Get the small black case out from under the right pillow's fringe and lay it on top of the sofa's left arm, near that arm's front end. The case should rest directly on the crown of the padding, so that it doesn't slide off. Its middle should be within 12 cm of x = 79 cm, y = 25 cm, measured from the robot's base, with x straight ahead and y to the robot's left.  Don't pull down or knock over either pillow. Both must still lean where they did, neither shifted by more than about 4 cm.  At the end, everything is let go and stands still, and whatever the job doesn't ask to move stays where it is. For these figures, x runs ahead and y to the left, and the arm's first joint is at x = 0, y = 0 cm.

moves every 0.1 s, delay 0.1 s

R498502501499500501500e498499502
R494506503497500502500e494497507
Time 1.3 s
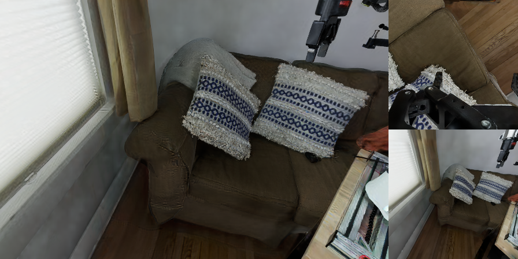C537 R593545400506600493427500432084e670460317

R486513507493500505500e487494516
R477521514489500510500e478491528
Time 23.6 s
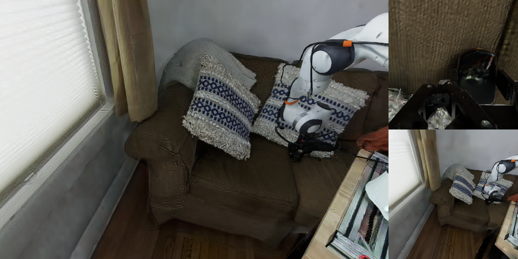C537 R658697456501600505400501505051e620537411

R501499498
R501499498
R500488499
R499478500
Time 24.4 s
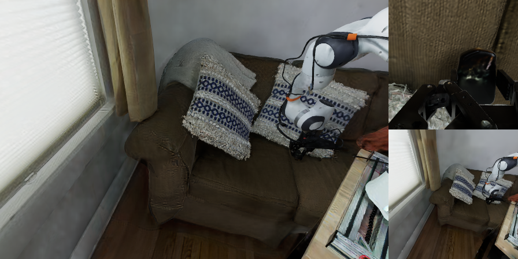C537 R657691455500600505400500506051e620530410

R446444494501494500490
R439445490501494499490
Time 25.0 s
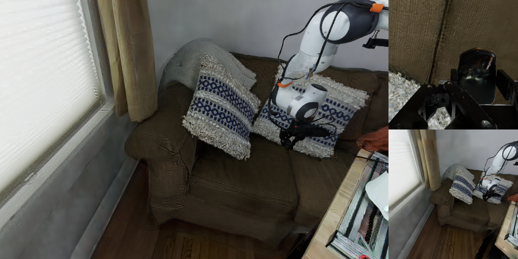C537 R634670453499600508400499495051e609510399

R435449490502496499490
R436449490502496500490
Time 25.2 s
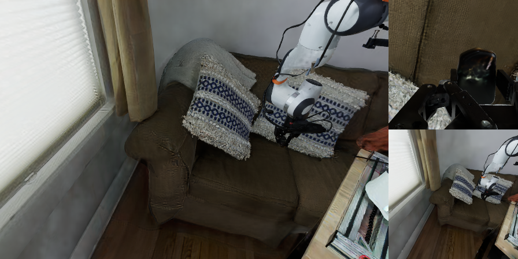C537 R624664451498600508400499492051e606505393

R436449490503496500490
R437449490503496500490
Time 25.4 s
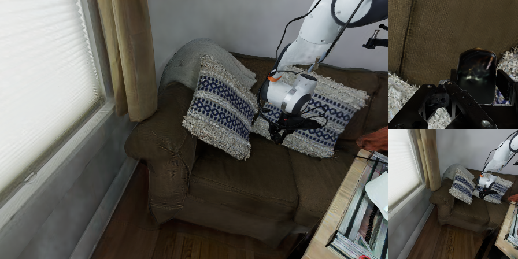C537 R614658449498600509401499489051e603499387

R437449491503497500490
R437449490503497500490
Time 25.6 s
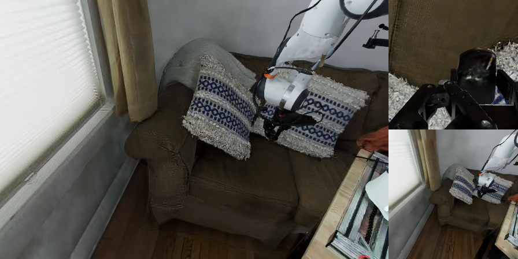C537 R605652448497599510401499485051e601494381

R435450489502497500490
R434451488502496500490
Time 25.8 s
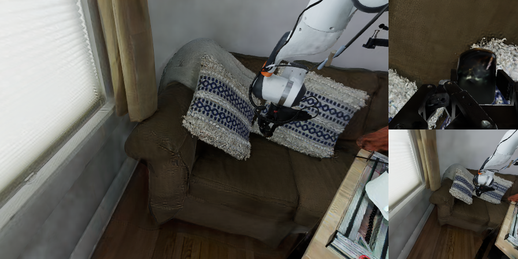C537 R597645447497599513402500482051e599490374

R439457489501497501490
R445463490500498501490
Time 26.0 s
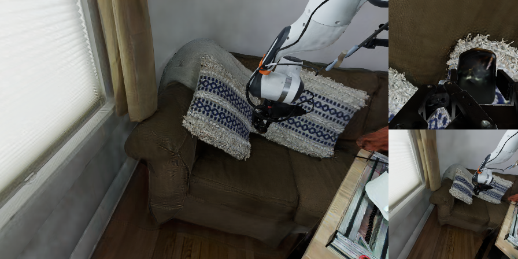C537 R587639445497599514402500479051e598487367

R450468491500499501490
R465476495
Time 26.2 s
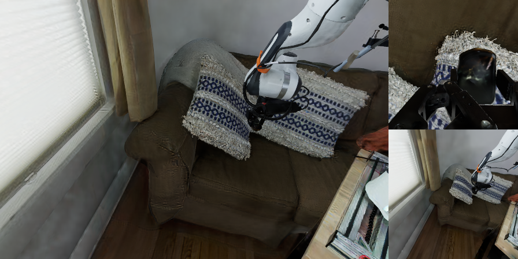C537 R579634443496599515403500477051e597485362

R464477496500500500490
R459477497500499500490
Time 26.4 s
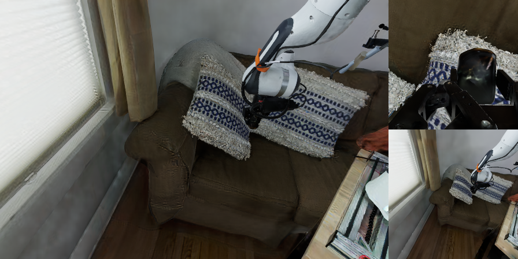C537 R575631442496599515403500475051e597484358

R451474497500498501490
R457477498
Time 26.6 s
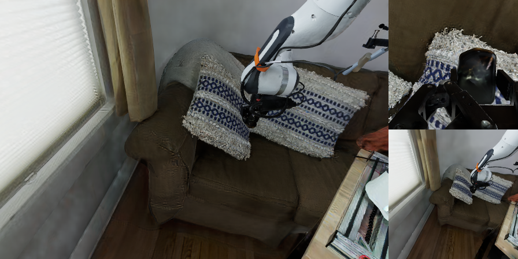C537 R571629441496599515403500474051e596483356

R455477498500499501490
R454477498500499500490
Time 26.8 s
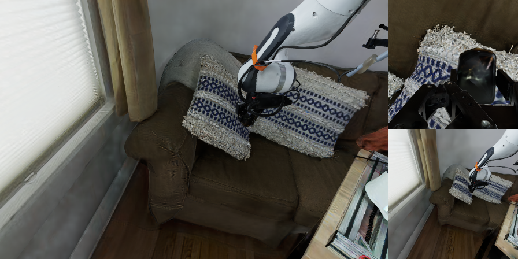C537 R566627441495599516404500472051e596483353

R448475498501498500490
R456479499
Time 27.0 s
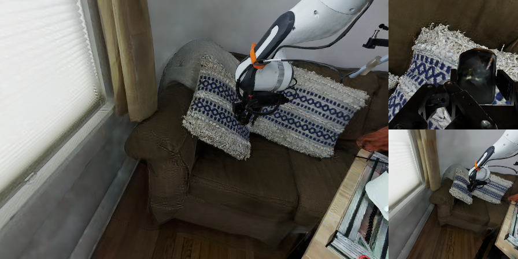C537 R561624440494599516404499471051e596483352

R454480499
R453481499501499499490
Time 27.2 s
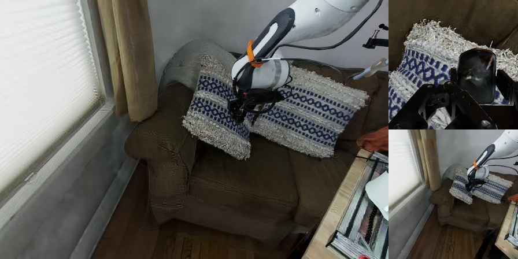C537 R556622439494598516405499469050e595483350

R447480500502498499490
R456484502
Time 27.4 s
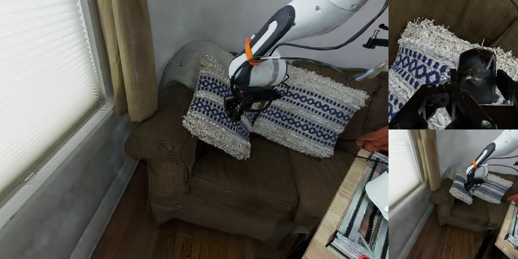C537 R550620438492598516405498468050e595483348

R454486502502499498490
R453487502502499498490
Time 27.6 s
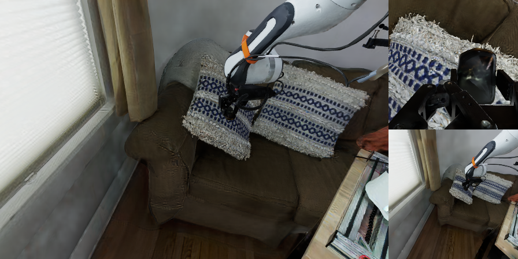C537 R545618438491598516406497466050e595483347

R446485502503498498490
R455488503503499498490
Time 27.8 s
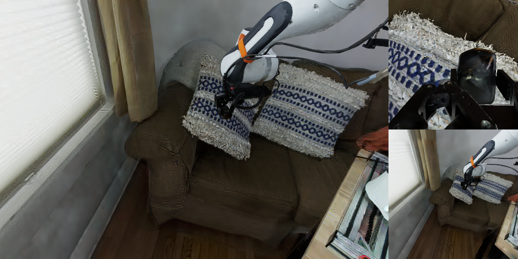C537 R539616437491598516407497465050e593484346

R453488502503499497490
R451489501503499497490
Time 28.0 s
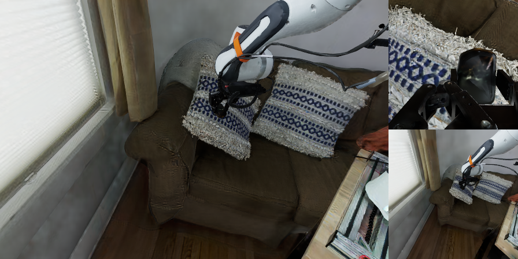C537 R534615437490598517407497463050e592485345

R445488501503498497490
R455490501503499497490
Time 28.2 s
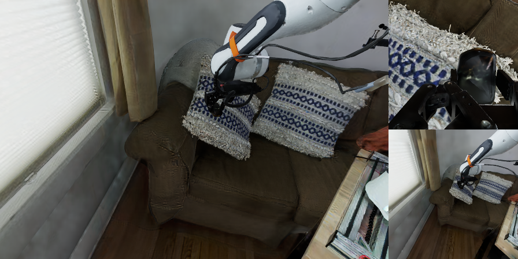C537 R528613437490598517408497462050e591487345

R453491501503499497490
R451491501503499497490
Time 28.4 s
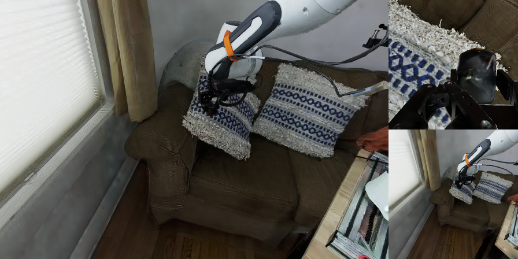C537 R523612437489598517408497460050e589488344

R444490500503498497490
R454492500503499497490
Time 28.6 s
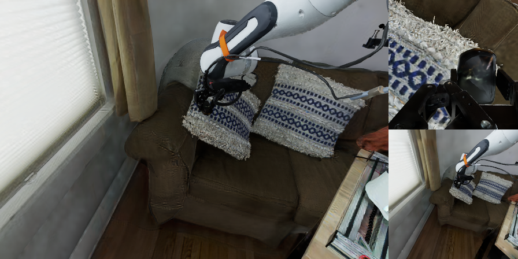C537 R517611436489598517409497459050e588490344

R452493500504499497490
R452495501504499497490
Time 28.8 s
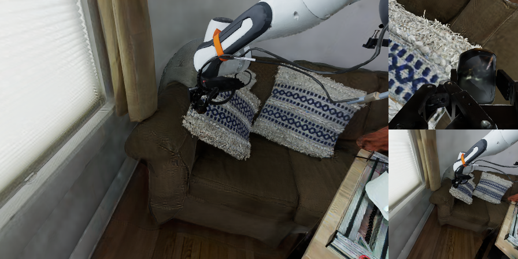C537 R511610436488598518410497457050e586493344

R451495500504499497490
R453496500503499497490
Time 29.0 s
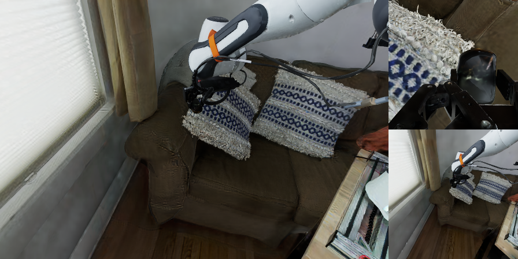C537 R506609436488598518410497456050e585495344

R458497501503500497490
R464498501503500497490
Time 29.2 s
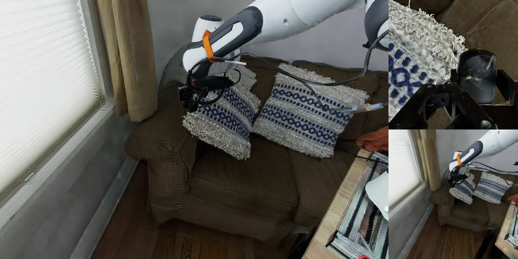C537 R501609436487597519411497454050e583498344

R468498500502500497490
R472498499502500497490
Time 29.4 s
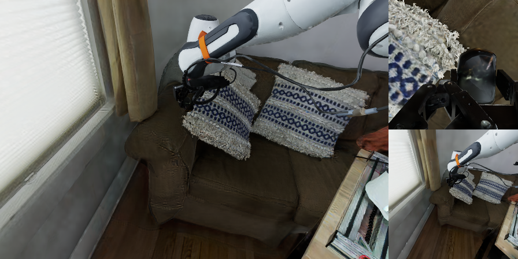C537 R498609436487597519411498454050e582500345

R474498498502501497490
R476498497502501497490
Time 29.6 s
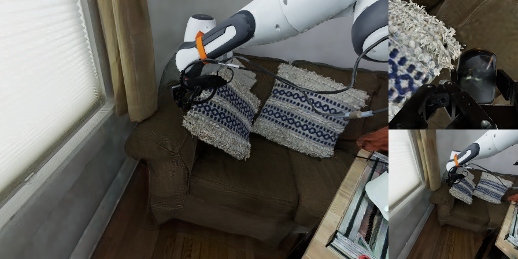C537 R496609436487597519412498453050e581501345

R477499495502501497490
R477499495502501497490
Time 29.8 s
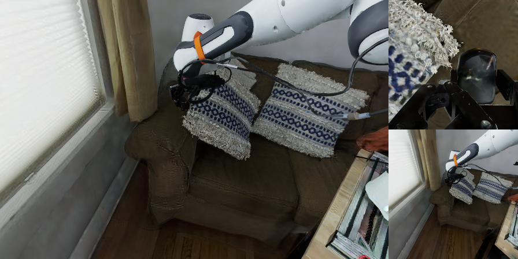C537 R493608437487597520412498453050e581503346

R479499495502501497490
R482499495502501498490
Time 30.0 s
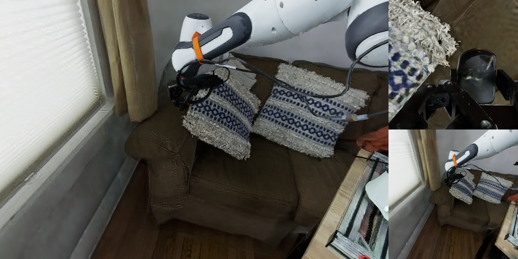C537 R492608437487597520412498453050e580504346

R485499495502501498490
R487500494501501497490
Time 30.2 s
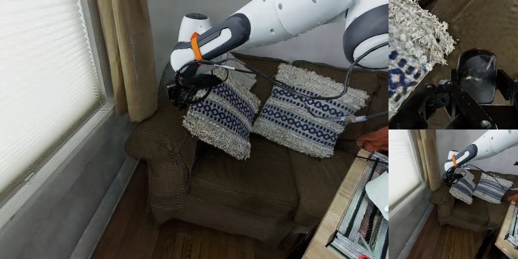C537 R491608437487597520412498452050e580504346

R487499494501501498490
R487499494501501498490
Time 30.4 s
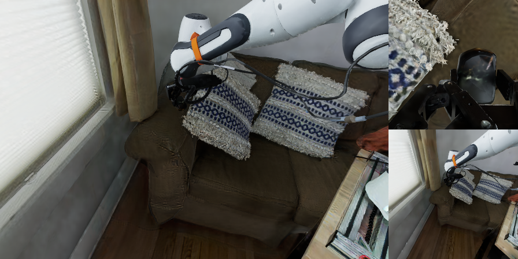C537 R491608437488597520412499452050e580504346

R488499495
R491499496
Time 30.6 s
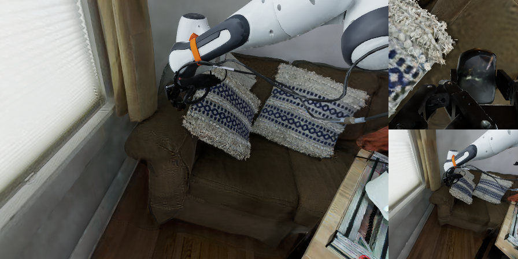C537 R490608437488597520412499452050e580505346

R495500498
hold
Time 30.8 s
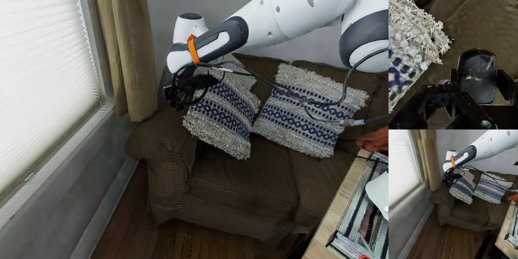C537 R488608436489597521412500453050e579506346

hold
hold
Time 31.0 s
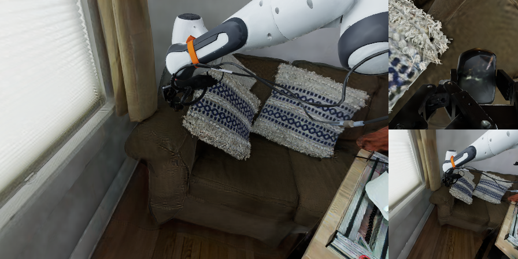C537 R487608435489597521412500453050e579507346

R502499500
hold
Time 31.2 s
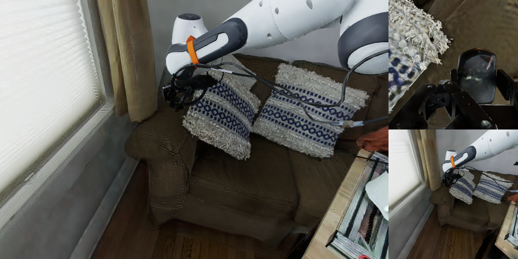C537 R488608436489597521412500453050e579507346

hold
hold
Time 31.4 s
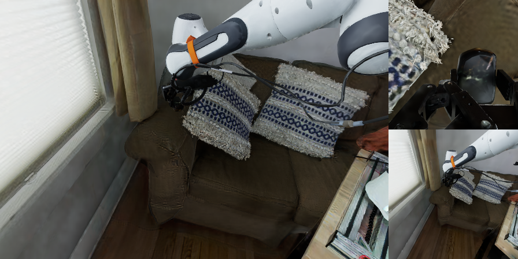C537 R488608436489597521412500453050e579507346

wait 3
R492505498
R482511498
R470520498
R461528499
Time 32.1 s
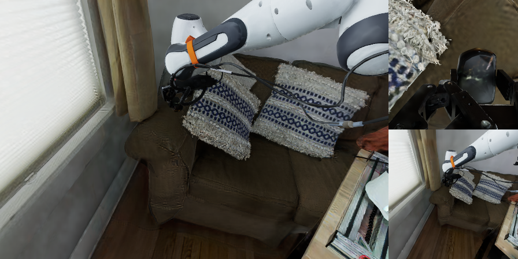C537 R486609435489597521412500453050e578508347

R459533502
R462537505
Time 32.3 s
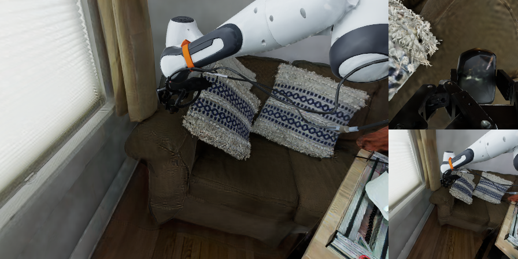C537 R481612433489597520412500453050e577512348

R467536506
R472533506
